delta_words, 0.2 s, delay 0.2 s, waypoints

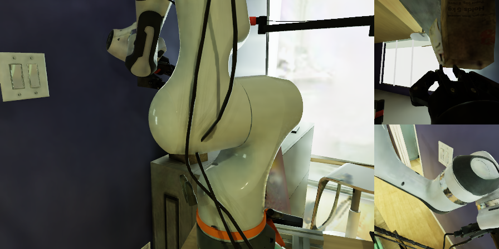R -8 73 1141, 72 39 57, -62 1 78, 36. Camera 460, 0 23 97, 100 0 0

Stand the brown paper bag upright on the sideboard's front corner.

R right 15 down 10 away 15 ccw 1 open 1
